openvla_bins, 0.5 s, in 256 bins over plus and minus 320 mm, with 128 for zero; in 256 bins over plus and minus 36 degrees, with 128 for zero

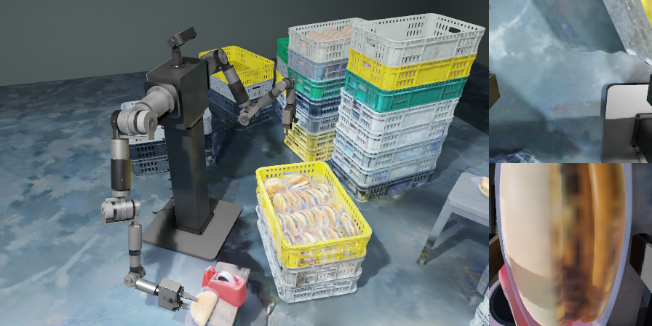R -211 596 1555, 95 29 -14, -16 79 59, 65. L 263 -195 2184, 2 85 53, -35 51 -79, 80. Camera 1618, 0 -83 -56

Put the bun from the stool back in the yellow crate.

128 128 127 127 127 129 167 128 128 128 128 128 128 255
